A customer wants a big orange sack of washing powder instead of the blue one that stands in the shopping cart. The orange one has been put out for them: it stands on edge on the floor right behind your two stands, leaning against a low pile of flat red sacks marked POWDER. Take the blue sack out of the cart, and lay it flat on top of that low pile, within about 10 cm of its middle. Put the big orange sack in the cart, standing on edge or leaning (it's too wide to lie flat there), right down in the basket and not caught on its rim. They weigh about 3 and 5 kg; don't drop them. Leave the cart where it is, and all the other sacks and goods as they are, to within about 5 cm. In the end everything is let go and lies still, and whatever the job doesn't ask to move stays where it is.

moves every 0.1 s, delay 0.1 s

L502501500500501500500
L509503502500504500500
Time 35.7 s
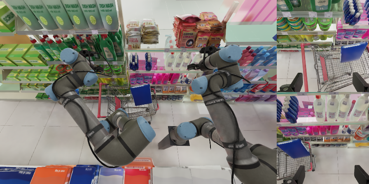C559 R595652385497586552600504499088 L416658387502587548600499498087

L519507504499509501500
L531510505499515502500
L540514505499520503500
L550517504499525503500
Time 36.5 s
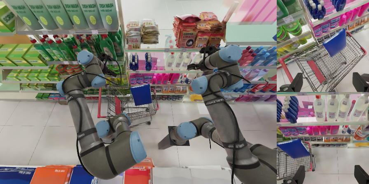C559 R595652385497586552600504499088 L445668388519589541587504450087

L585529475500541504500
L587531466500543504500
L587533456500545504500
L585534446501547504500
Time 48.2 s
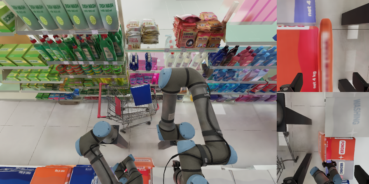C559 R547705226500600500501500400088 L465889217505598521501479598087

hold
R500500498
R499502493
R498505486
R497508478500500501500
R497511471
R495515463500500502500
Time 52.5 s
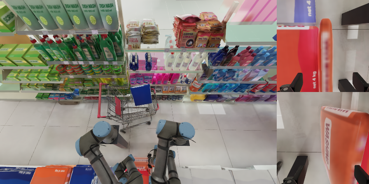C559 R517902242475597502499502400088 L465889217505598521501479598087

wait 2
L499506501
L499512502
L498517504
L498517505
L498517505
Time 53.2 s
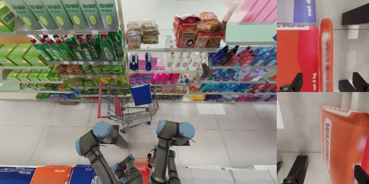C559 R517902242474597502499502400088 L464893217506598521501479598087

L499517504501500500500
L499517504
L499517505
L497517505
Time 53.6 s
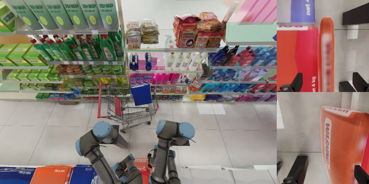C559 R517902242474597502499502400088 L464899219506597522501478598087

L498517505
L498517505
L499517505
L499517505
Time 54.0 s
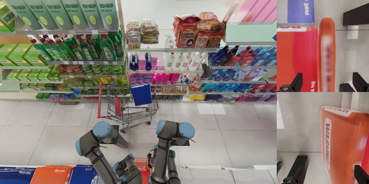C559 R517902242474597502499502400088 L463904220506597522501478598087

L499517504501501500500
L498517505
L498516505
L498516505
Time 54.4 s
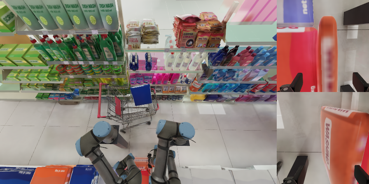C559 R517902242474597502499502400088 L463910221506597522502478597087

L500516505
L501517505
L501517506
L500517506
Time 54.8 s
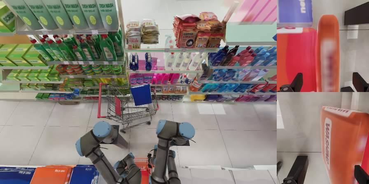C559 R517902242474597502499502400088 L463916222506597522502478597087

L500512505
L500512504
L501513504
L500517505
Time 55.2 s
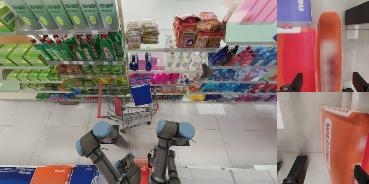C559 R517902242474597502499502400088 L463921223506597522502478597087

L500517506
L500517506
L500512505
L500506509499500500500
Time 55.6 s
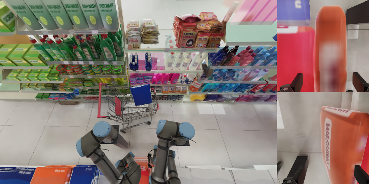C559 R517902242474597502499502400088 L464927225506597522502478597087

L500500513497500500500
L499499518495499501500
L499499518495499501500
L499500517495500501500
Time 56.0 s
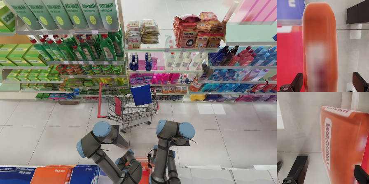C559 R517902242474597502499502400088 L464927229506598518502482598087

L499500516496500500500
L498500515496500500500
L498500514497500500483
L498500513497500500483
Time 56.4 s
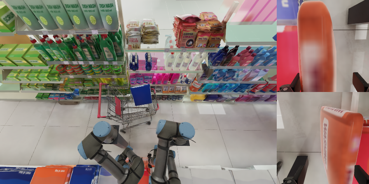C559 R517902242474597502499502400088 L464926234506599512502488599087

L498500512498500500484
L497500511
L499500508498500500500
L498500508
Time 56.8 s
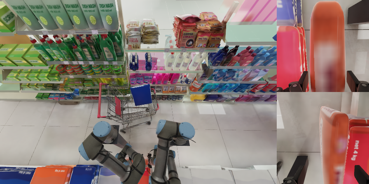C559 R517902242474597502499502400088 L464926237506599509502490600070

L499500508498500501500
L498499507
L499500506498500501500
L498500505
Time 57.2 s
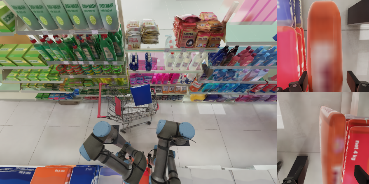C559 R517902242474597502499502400088 L464926239505600507502493600070

L499500505
L498500505499500500500
L499500505
L498500505
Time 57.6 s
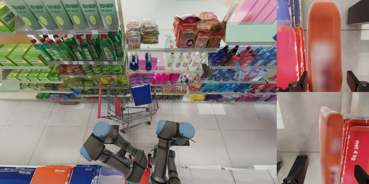C559 R517902242474597502499502400088 L464926241505600506502494600070

L499500504499500500500
L498500504
L498500503
L498500502
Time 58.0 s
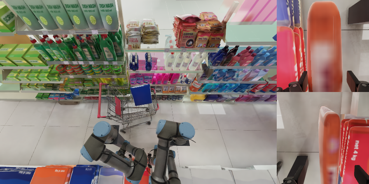C559 R517902242474597502499502400088 L464926242505600504502496600070

hold
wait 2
R501506499501500501500 L500501500
R502512497
R502516496503500501500 L501501499
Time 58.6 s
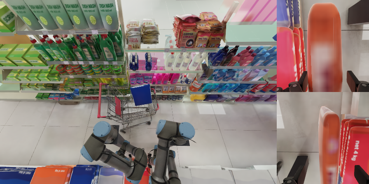C559 R517903242474597503499503400088 L464926242505600504502496600070

R502516496 L501501498501499500500
R502516496503500500500 L501501498
R502514496 L502501498
R499514498 L502500498
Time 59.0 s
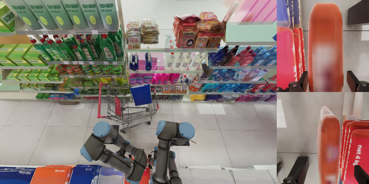C559 R518909241474596506499506400088 L464926242505600505501495600070

R496514500 L502500498
R494515501
R495514502
R496512501
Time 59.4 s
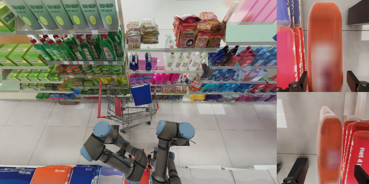C559 R517914241474596506499506400088 L464926241505600505501495600070

R496511501
R496510500
R496509501
R496508501
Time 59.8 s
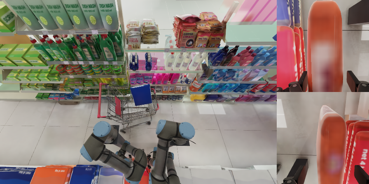C559 R516918241474596506499506400088 L464926241505600505501495600070

R496507501
R497507501
R498506500
R498506501
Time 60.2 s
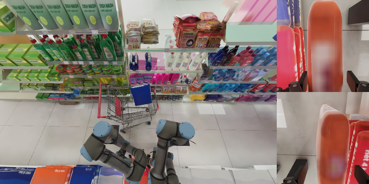C559 R515920241474596506499506400088 L464926241505600505501495600070

R498505500
R498505501
R498504500501500500489
R499504501501500500489
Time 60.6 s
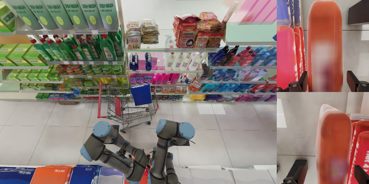C559 R514922241474596506499506400087 L464926241505600505501495600070

R499503500500500500491
R499503499
R499503499
R500502500
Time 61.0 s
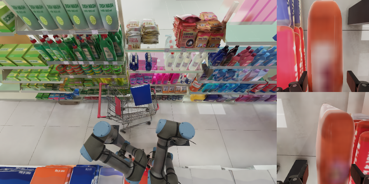C559 R514923241474596506499506400077 L464926241505600505501495600070

R500502500500501500494
R500503500500501500494
R500503500500500500494
R500503500
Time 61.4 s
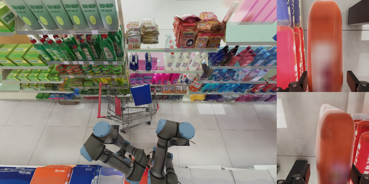C559 R514924241474596507498506400071 L464926241505600505501495600070

R500503500
R500502500
R500502500
R500502500
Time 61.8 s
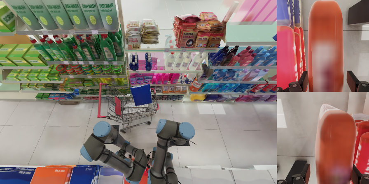C559 R514925241474596506499506400071 L464926241505600505501495600070

R500503500
R500502500
hold
hold
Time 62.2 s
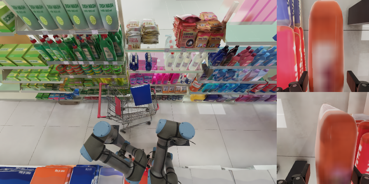C559 R514925241474596506499506400071 L464926241505600505501495600070

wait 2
L500501500
R500501500
hold
L498501501
R500501500 L498501501
L499502501
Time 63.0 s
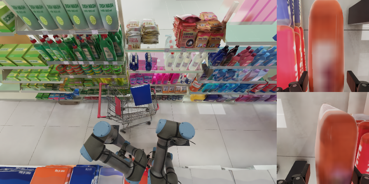C559 R514926241474596506499506400071 L464927241505600505501495600070

R500502500
hold
hold
R500501500 L500501500
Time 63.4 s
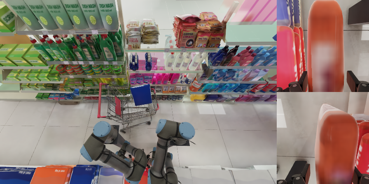C559 R514926241474596506499506400071 L464927241505600505501495600070

hold
R500502500 L500502500
hold
hold
L500501500
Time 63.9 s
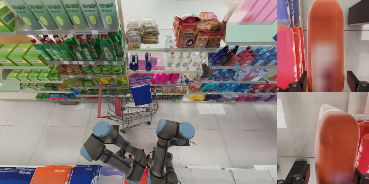C559 R514927241474596506499506400071 L464927241505600505501495600070

R500501500
L500502500
R500502500
hold
hold
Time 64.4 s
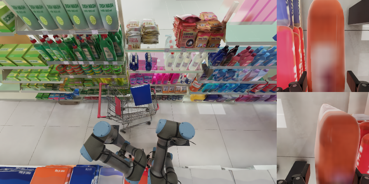C559 R514927241474596506499506400071 L464928241505600505501495600070

R500501500 L500501500
hold
L500502500
R500501500
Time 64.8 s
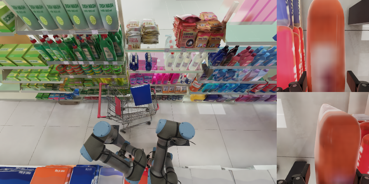C559 R514927241474596506499506400071 L464928241505600505501495600070

hold
R500502500 L500501500
hold
hold
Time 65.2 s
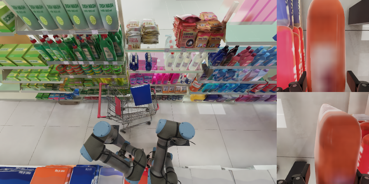C559 R514928241474596506499506400071 L464928241505600505501495600070

R500501500 L500501500
hold
R500502500 L500502500
hold
hold
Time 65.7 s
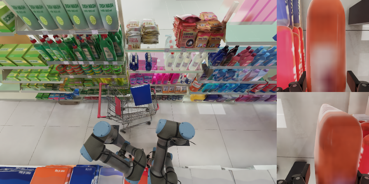C559 R514928241474596506499506400071 L464929241505600505501495600070

R500501500 L500501500
hold
L500502500
R500501500
hold
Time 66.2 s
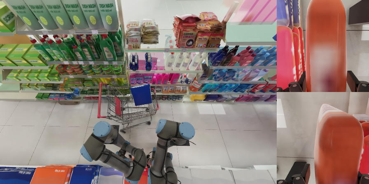C559 R514928241474596506499506400071 L464929241505600505501495600070

R500502500
R500500500
hold
R500499501
hold
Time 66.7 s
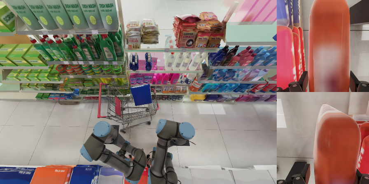C559 R514928242474596506499506400071 L464930241505600505501495600070

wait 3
R500499498
R500498498
R499497499
R499497500
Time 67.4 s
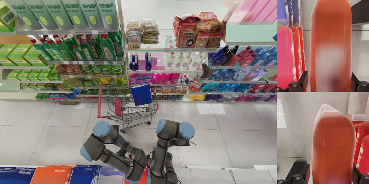C559 R514928241474596506499506400071 L464930241505600505501495600070

R499497500
R500497499
R500498500 L500501500
hold
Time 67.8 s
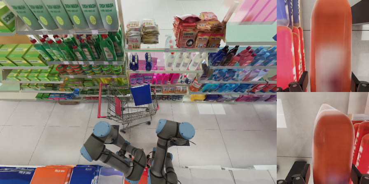C559 R514927241474596506499506400071 L464930241505600505501495600070

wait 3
L500499500
L500498500
L499497500
L500498499
L501498499
hold
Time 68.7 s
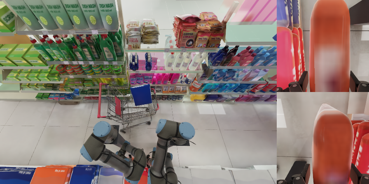C559 R514927241474596506499506400071 L464929241505600505501495600070

L502498499
L502498499
L502497499
L502497499
R501500501 L502497499
L502497499
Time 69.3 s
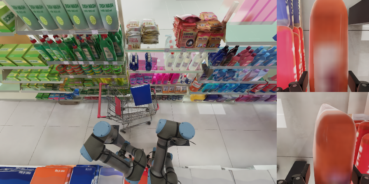C559 R514927241474596506499506400071 L464928241505600505501495600070

L501498500
hold
hold
hold
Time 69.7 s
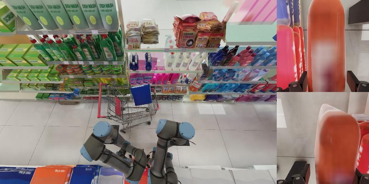C559 R514927241474596506499506400071 L465928241505600505501495600070

hold
R500500500500500500490 L500500500500501500490
R500500500500500500490 L500500500500501500490
R500500500500500500491 L500500500500500500490
hold
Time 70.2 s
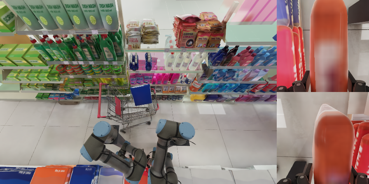C559 R514927241474596506499506400063 L465928241505600506502494600062

hold
hold
hold
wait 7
R500500501501500500482 L500500499500500500481
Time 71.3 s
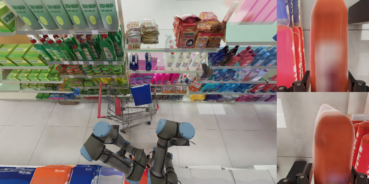C559 R514927241474596506499506400063 L465928241505600505502494600062

R500500501501500500482 L500500499500500500481
R500500501501500500482 L500500499500500500481
hold
hold
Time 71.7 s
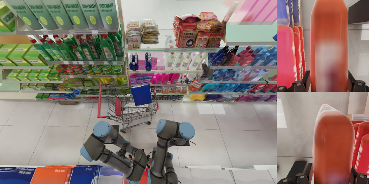C559 R514927241474596507499507400063 L465928241505600506502494600062

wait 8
R501496501 L501497499
R502493500499501500490 L502493499
R504488500 L505488500499501500490
R506487498498502500490 L507486500498502500490
R512482498499503500490 L513482503498504500490
R517479497498505500490 L517479505498506500490
